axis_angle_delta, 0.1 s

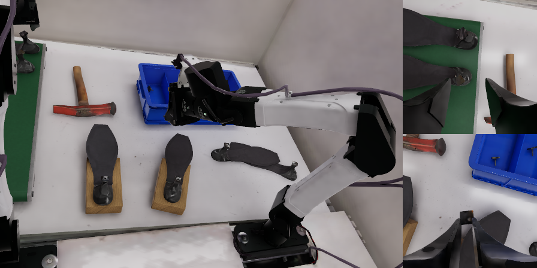R 298 -58 147, 74 26 -61, 32 -95 -1, 15. L 566 298 180, 74 -6 -67, 6 -99 15, 46. Camera -267 192 715, 61 -39 -69, -25 -92 30

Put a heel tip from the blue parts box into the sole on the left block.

right position: -2.0 2.2 1.1; rotation: 0.46 -0.84 -0.30 6.9; gripper: 0.0
left position: 0.0 0.0 0.0; rotation: -0.18 0.77 -0.62 0.1; gripper: 4.6
